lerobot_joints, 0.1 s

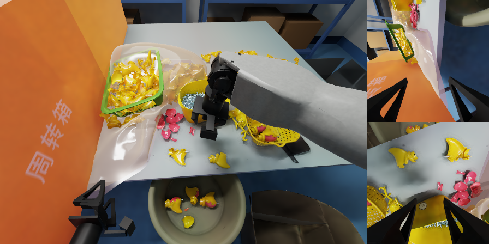R joints -67 -31 79 82 23 28 81, 645 -61 103, 3 5 -100, 22 97 6, 59. L joints -31 -8 9 -125 -92 -11 25, 439 248 44, 92 -1 -38, -38 0 -92, 89. Camera 362 26 520, 57 -2 -82, -2 -100 1
{"right_j1.pos": -67.0, "right_j2.pos": -31.2, "right_j3.pos": 78.8, "right_j4.pos": 81.7, "right_j5.pos": 23.0, "right_j6.pos": 28.3, "right_j7.pos": 81.5, "right_grip.pos": 65, "left_j1.pos": -31.0, "left_j2.pos": -7.9, "left_j3.pos": 8.5, "left_j4.pos": -124.6, "left_j5.pos": -91.7, "left_j6.pos": -11.3, "left_j7.pos": 25.1, "left_grip.pos": 99}

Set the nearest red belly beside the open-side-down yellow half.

{"right_j1.pos": -68.0, "right_j2.pos": -22.7, "right_j3.pos": 81.0, "right_j4.pos": 77.0, "right_j5.pos": 25.9, "right_j6.pos": 32.4, "right_j7.pos": 81.2, "right_grip.pos": 60, "left_j1.pos": -31.1, "left_j2.pos": -7.8, "left_j3.pos": 8.7, "left_j4.pos": -124.3, "left_j5.pos": -91.5, "left_j6.pos": -11.5, "left_j7.pos": 24.8, "left_grip.pos": 99}
